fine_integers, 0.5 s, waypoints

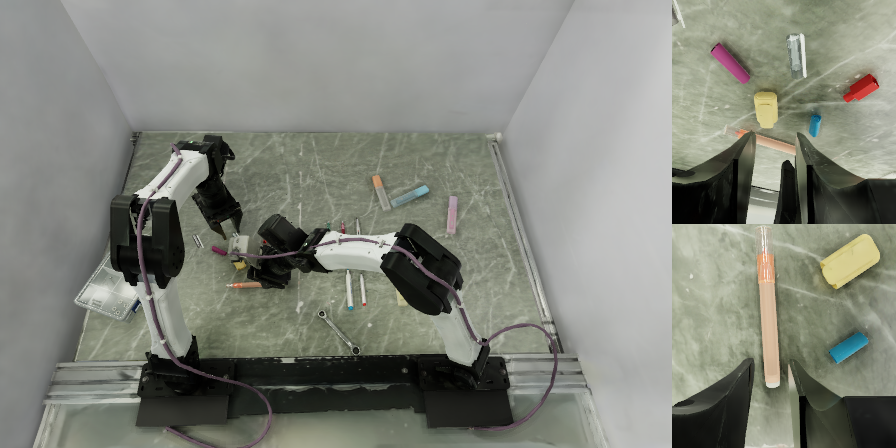R 229 150 37, 3 67 -74, 100 -3 2, 26. L 341 241 85, 0 0 -100, 53 -85 0, 30. Camera -179 18 968, 52 -4 -85, -3 -100 3
22860,14974,3657,-18173,-17813,-7182,2630,34092,24081,8547,-30146,-8734,59,2990

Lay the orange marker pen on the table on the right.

22815,16130,3898,-17404,-17798,-7223,2638,34098,24080,8559,-30148,-8737,49,3074
